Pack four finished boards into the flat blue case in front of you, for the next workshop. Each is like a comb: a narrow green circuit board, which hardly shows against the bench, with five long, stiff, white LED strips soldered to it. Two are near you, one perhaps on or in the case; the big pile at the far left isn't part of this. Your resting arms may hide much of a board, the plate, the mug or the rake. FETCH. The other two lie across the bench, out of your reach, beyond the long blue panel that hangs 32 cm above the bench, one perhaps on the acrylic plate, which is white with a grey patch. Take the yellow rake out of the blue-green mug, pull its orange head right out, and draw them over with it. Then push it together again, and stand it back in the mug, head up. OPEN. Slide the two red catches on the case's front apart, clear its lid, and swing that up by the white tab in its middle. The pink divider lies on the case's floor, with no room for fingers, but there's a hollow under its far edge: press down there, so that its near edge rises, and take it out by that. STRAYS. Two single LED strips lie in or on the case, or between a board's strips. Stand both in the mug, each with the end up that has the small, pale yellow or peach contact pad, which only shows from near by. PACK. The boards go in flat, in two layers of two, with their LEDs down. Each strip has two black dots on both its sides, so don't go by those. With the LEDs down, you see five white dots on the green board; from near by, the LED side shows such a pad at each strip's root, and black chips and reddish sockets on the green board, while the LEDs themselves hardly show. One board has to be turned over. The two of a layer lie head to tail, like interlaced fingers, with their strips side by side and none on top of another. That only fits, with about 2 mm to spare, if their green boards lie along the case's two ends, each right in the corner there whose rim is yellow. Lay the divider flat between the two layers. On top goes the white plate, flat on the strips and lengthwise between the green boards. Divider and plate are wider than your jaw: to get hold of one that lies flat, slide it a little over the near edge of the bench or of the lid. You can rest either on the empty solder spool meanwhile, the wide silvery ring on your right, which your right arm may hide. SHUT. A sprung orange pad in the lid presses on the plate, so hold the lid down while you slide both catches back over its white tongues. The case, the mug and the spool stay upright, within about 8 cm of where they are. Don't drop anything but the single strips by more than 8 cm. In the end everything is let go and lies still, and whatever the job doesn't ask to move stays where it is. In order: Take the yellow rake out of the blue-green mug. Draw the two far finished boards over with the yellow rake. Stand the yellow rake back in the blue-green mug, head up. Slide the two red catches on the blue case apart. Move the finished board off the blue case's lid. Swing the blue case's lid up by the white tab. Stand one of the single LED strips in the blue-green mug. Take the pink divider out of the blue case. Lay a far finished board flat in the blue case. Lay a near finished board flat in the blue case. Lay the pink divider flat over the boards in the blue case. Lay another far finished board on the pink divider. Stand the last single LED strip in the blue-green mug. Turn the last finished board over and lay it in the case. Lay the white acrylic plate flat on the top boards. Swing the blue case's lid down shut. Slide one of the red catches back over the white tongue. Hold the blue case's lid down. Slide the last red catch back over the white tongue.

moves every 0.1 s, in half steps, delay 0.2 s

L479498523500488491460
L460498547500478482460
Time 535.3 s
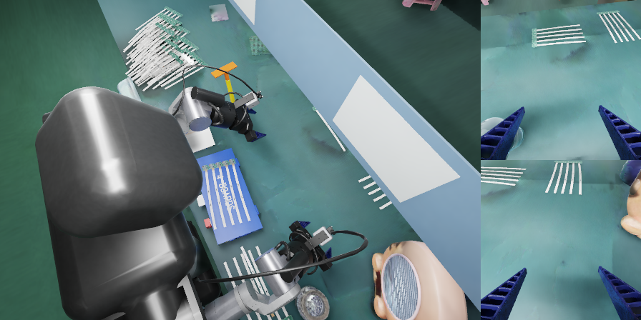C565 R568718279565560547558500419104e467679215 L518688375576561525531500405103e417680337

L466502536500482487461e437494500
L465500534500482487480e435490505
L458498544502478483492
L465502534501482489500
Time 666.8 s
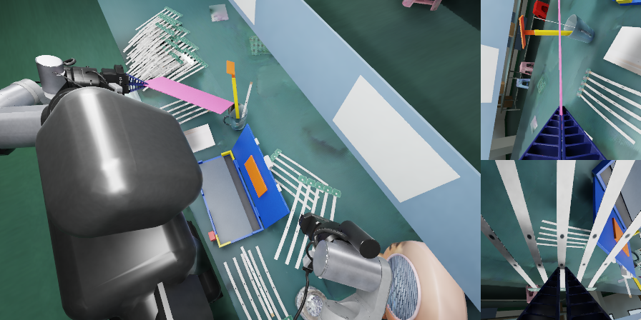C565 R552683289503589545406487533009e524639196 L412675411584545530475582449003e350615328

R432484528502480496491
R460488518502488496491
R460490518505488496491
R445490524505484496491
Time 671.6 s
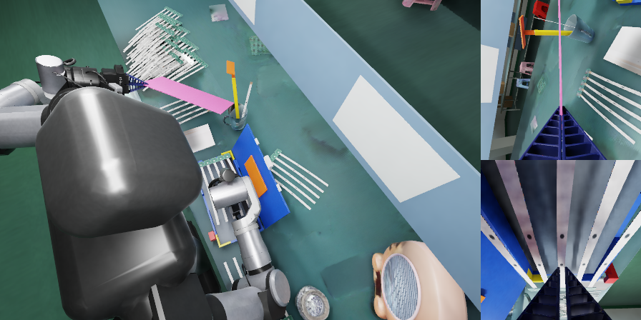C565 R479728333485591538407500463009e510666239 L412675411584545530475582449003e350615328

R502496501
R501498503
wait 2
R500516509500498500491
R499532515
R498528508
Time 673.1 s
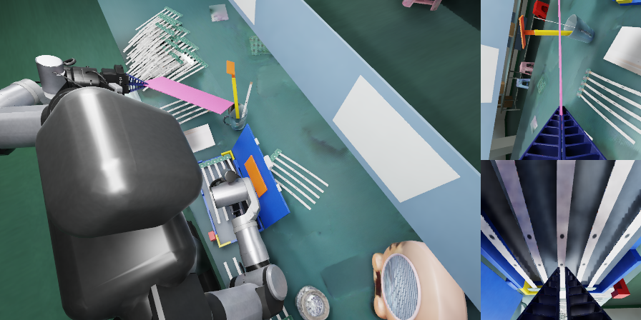C565 R479736336484591538407500462009e509667241 L412675411584545530475582449003e350615328

R504504509
R503502508
R503502504
R502506501
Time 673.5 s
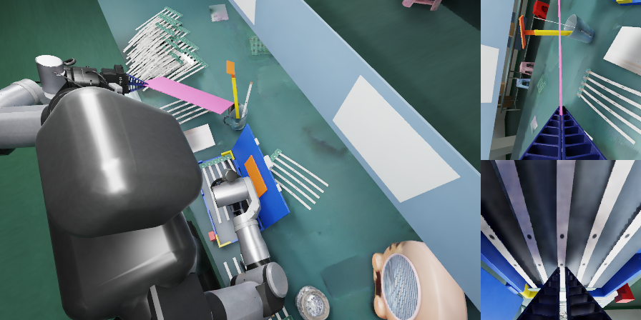C565 R480738336484591538407500462009e509666242 L412675411584545530475582449003e350615328

R502506501
R502504501e507494504
Re509492505
hold
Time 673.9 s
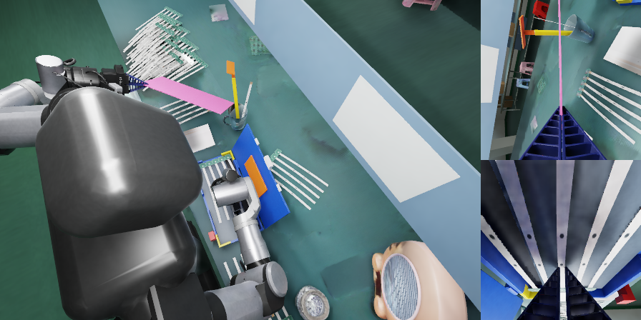C565 R480738337484591538407500462009e509666243 L412675411584545530475582449003e350615328

hold
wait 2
R502500501500498500514
R502500501500498500511
R502500501500500500508
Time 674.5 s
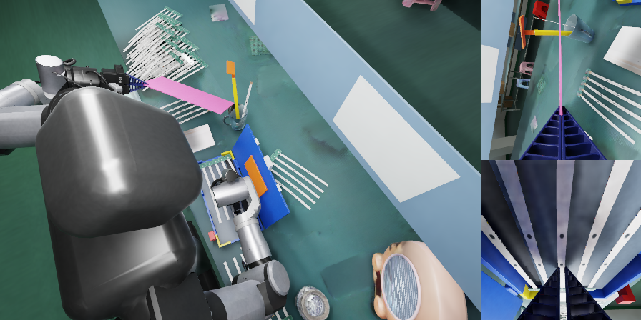C565 R480738337484591538408500462010e510665243 L412675411584545530475582449003e350615328

hold
hold
hold
hold
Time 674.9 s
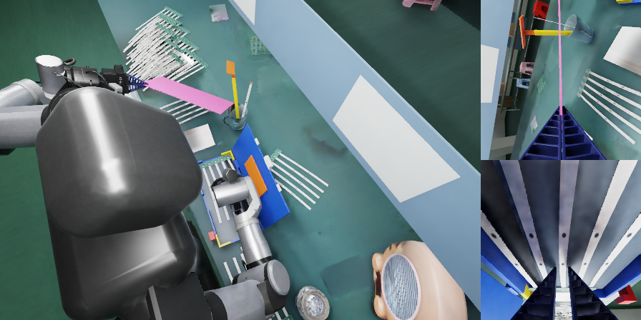C565 R480738337484591538408500462019e511665243 L412675411584545530475582449003e350615328

hold
R501470498
R501438498
R507442477499500497500
R515466449497498496500
R516480441495498497500
R513486439494500499500
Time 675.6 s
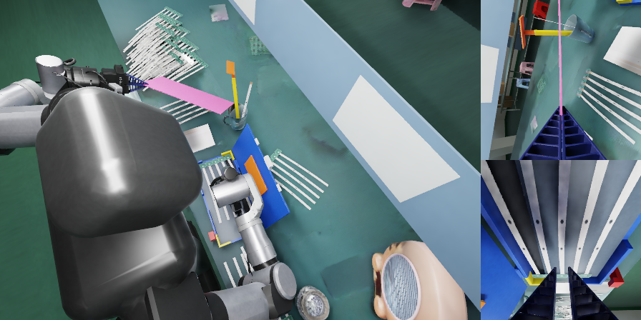C565 R481729333485592536408500461019e514663241 L412675411584545530475582449003e350615328

R513494435495500497500e504502448
R516498429493500496500e499504444
R508498457
R510498458496498500500
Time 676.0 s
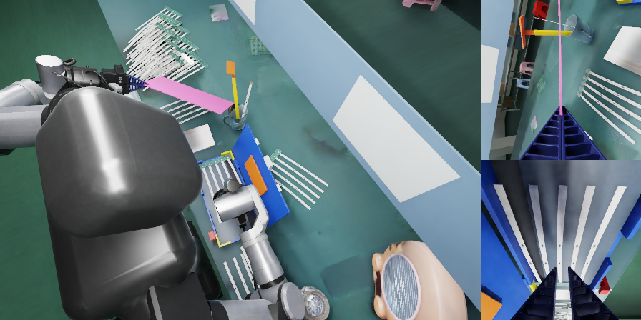C565 R485728319487594532408501461019e517661231 L412675411584545530475582449003e350615328

R515498440494498499500
R520498429493500496500
R509498455
R508498457496500498500e495498462
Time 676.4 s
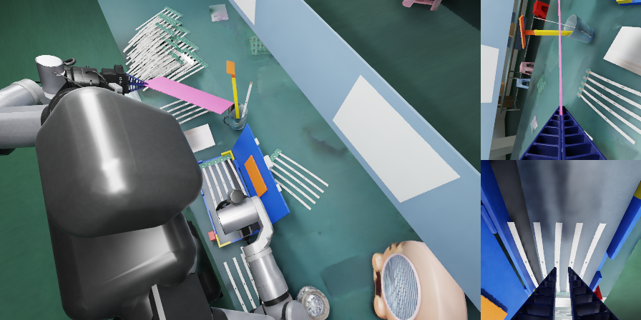C565 R488727308489595528408501460019e519660222 L412675411584545530475582449003e350615328

R514498442495498497500e494494450
R517500430492498498500
R511498456
R511500456496500498500
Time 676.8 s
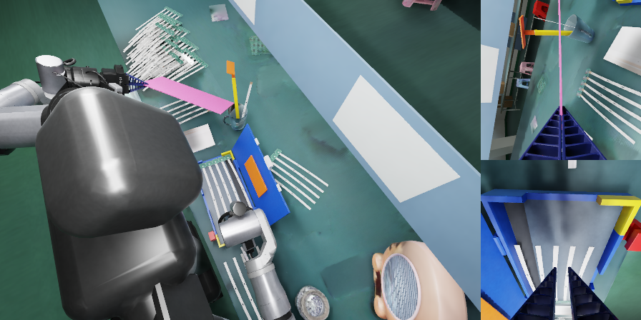C565 R491727296490597524409501459019e519657213 L412675411584545530475582449003e350615328

R515500440495500497500
R517502430493500496500
R510498458
R508500457496498498500e488488462
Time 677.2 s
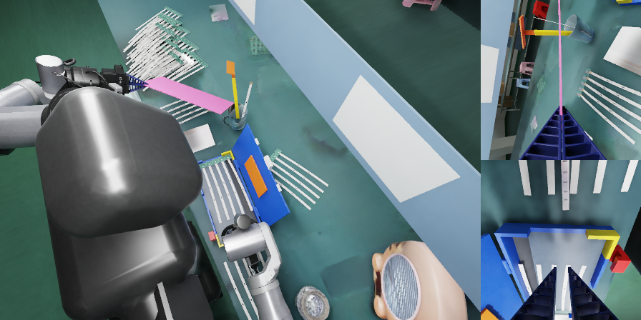C565 R495728285492598520409501459019e519653204 L412675411584545530475582449003e350615328

R514502442495498497500e486482453
R518504429492500498500
R511502456
R511504456496500498500
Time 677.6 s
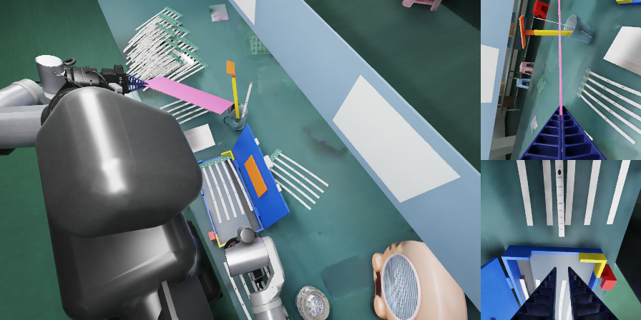C565 R498728273494599516409501458019e518649195 L412675411584545530475582449003e350615328

R514504442495500497500
R517506430491500495500
R510502458
R511504456496498498500
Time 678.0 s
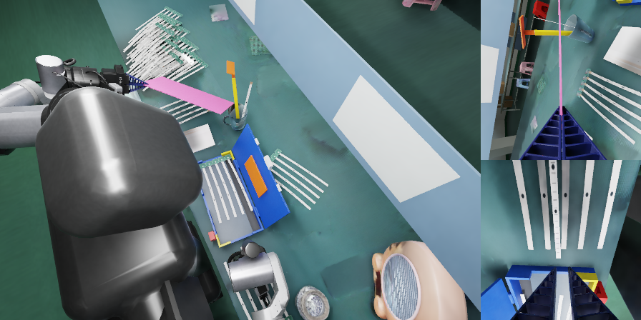C565 R501729262495599512409501458019e516642187 L412675411584545530475582449003e350615328

R515506440495498497500e481470463
R517508428492500498500e478464460
R510504458
R514504455495500497500
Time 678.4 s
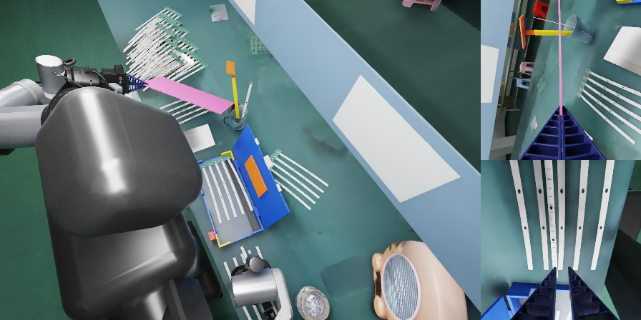C565 R504730251497600508410501456019e514635181 L412675411584545530475582449003e350615328

R516506441493498496500
R518508429491500495500
R510506454
R509504451494500499500
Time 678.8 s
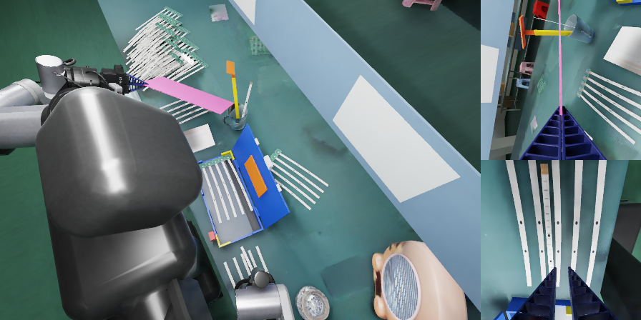C565 R508731240500600504410501456019e512628176 L412675411584545530475582449003e350615328

R516506438494498499500
R517508430492498498500
R508504453495500497500
R507504461495500497500
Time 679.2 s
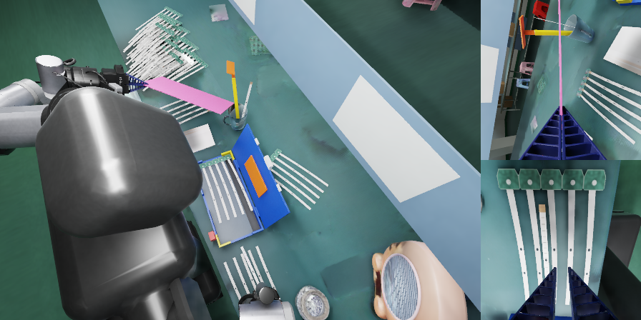C565 R511732228501600500411501455019e510621173 L412675411584545530475582449003e350615328

R507504463
R509504464496500500500
R506504470
R504504475498500499500
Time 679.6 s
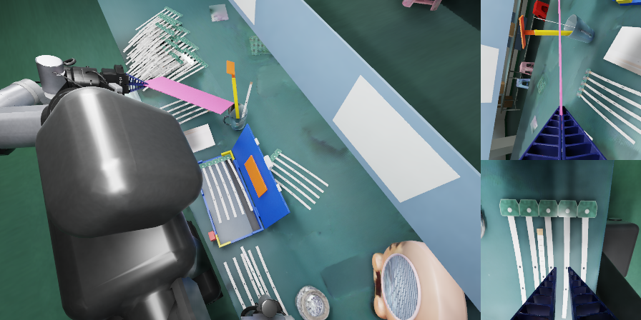C565 R513733220503600497411501454019e509616171 L412675411584545530475582449003e350615328

R502502479
R502502483496500500500
R503502486e493502496
R504502488
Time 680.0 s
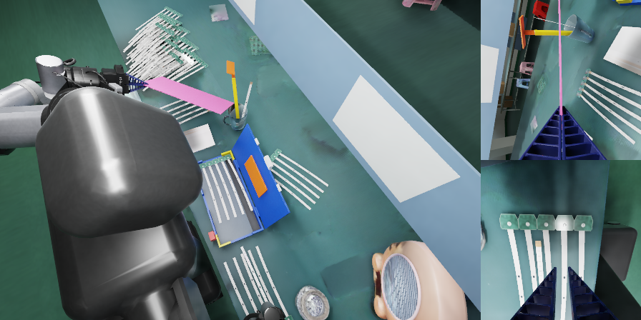C565 R514733216503600495411501454019e509613171 L412675411584545530475582449003e350615328

R502502487
R502502487
R502500492
R500500496
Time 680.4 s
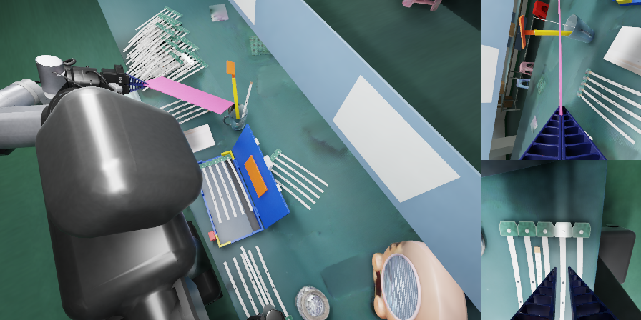C565 R515733214503600494411500454019e508613170 L412675411584545530475582449003e350615328

hold
hold
R499516497498500499507
R499528497498500499507
R496526495
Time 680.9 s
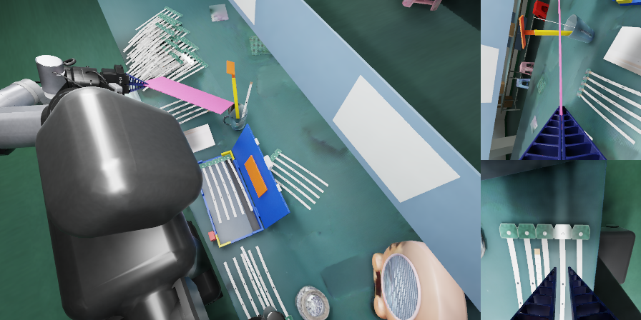C565 R515734213504600494411500454020e508613170 L412675411584545530475582449003e350615328

R498522495
R498518499
R497516501
R499514497
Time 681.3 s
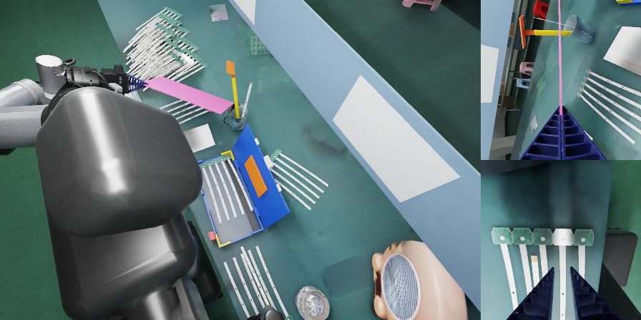C565 R515739213504600493411500454025e507618170 L412675411584545530475582449003e350615328

R499508497
R498508499
R497512501
R498512499
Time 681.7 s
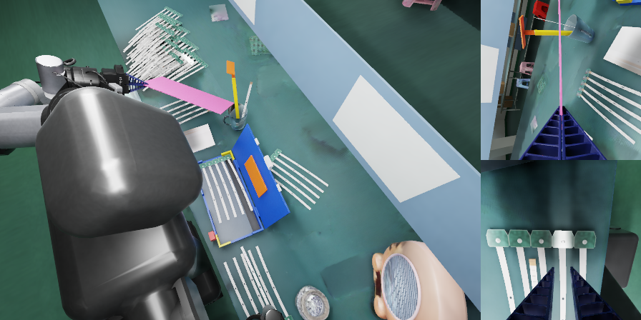C565 R515741212504600493411500454025e507620170 L412675411584545530475582449003e350615328

R499508497
R498504499
hold
hold
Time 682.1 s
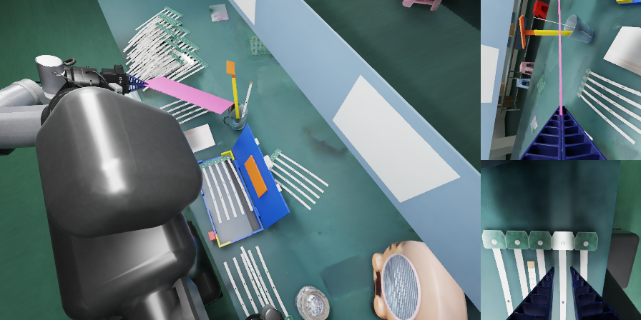C565 R515742212504600493411500454025e507621170 L412675411584545530475582449003e350615328

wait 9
R498502499500500500475
R498502499500500500475
R500500500501500498486
R500500500500500500491
R500500500500500500491
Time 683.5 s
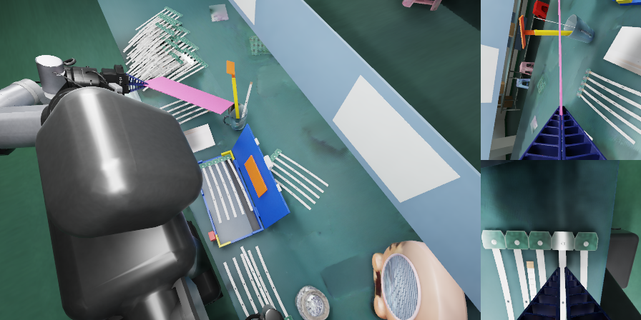C565 R515742212504600493411500454009e507621170 L412675411584545530475582449003e350615328

R500500500500500500491
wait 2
R500482500
R500462500
R492440512504500502491
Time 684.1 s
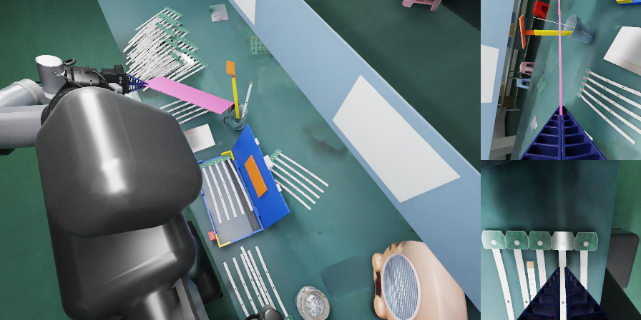C565 R515742212504600493411500454009e507620170 L412675411584545530475582449003e350615328

R483426525505500503491
R478446547506500505491
R476470564507500508491
R479480568509500509491
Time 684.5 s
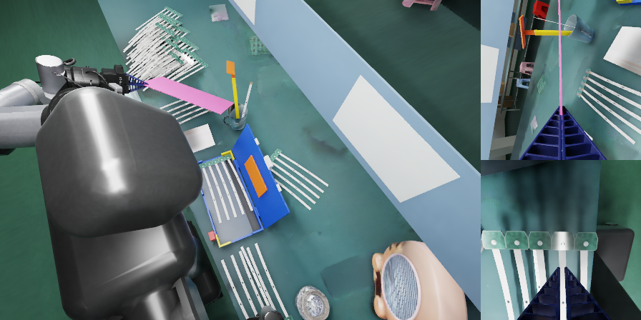C565 R513730215502600495411499455009e508611170 L412675411584545530475582449003e350615328

R482486567506500505491
R484490571504498505491
R483492572504498506491
R484492571
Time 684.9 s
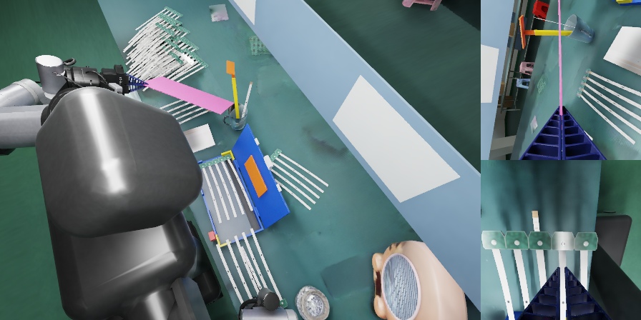C565 R508727228496600499411496455009e510617172 L412675411584545530475582449003e350615328

R482494571e508576529
R478494570503498504491e507576535
R476492569502500501491
R479492568
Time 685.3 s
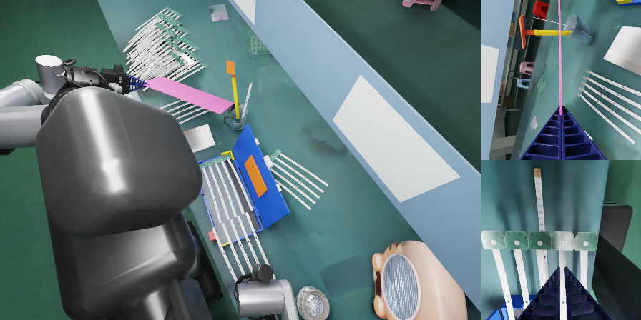C565 R504726242494600500411494455009e513631178 L412675411584545530475582449003e350615328

R473492567
R476492564499500497491
R474490565
R472490564499500497491
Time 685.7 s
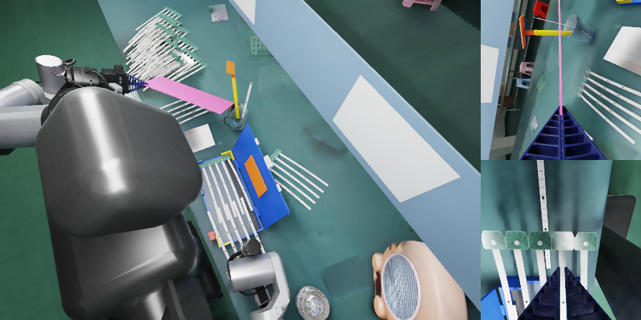C565 R499725256494600500411495456009e515645189 L412675411584545530475582449003e350615328

R475492563496502495491
R473492562496502495491
R473492562497500496491e520518593
R475496562496502495491e521508596
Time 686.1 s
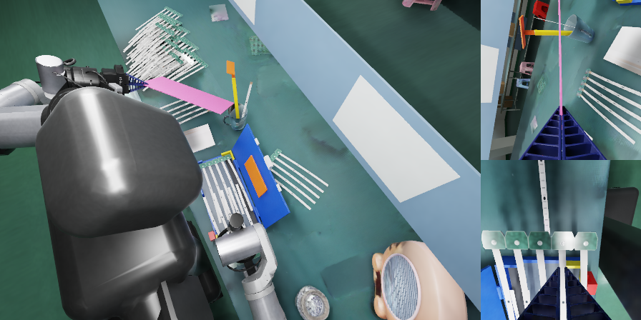C565 R493723270497600497410496458009e517656206 L412675411584545530475582449003e350615328

R484500559495500493491
R484500548496500494491
R488500537
R493508528e519480546
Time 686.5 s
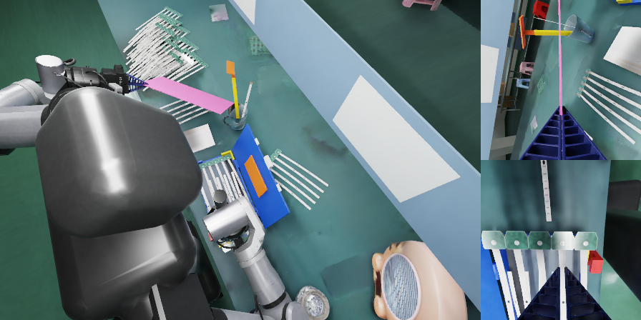C565 R488722282500600495409498459009e519660224 L412675411584545530475582449003e350615328

R498514521499502497491e527470539
R503514515
R498510513
R499508511498500499491e514480525
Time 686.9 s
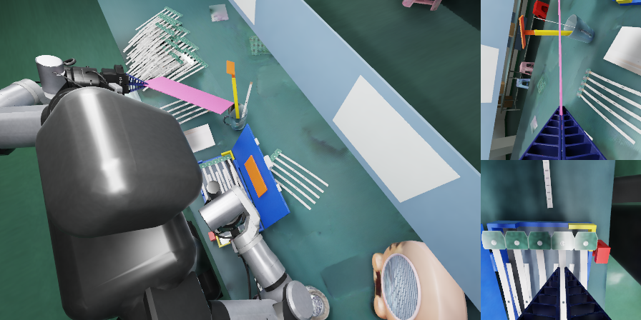C565 R487724288502600494408499460009e521657233 L412675411584545530475582449003e350615328

R499506511e520472528
R504506511
R500508509499500497491
R498508508
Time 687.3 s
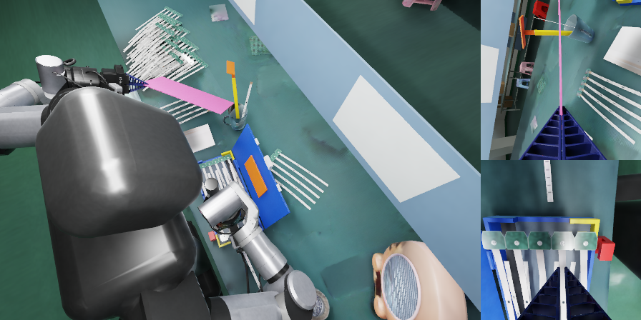C565 R486726290502600493408499460009e523655237 L412675411584545530475582449003e350615328

R498504504e511482514
R502500501e513480509
R505498498
hold
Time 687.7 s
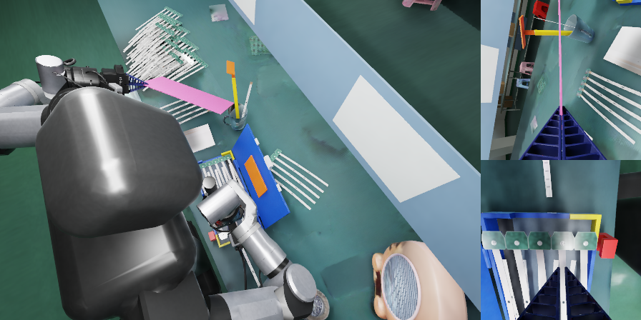C565 R486727292503600493408500460009e523654240 L412675411584545530475582449003e350615328

hold
R502510496
R503520495
R501526494500502500491
R499526493
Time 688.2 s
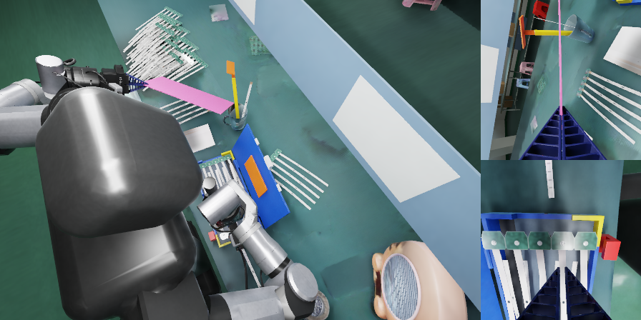C565 R486728292503600493408500460009e524653240 L412675411584545530475582449003e350615328

R499526493e502498501
R500524496e503496504
R502520496
R501518498
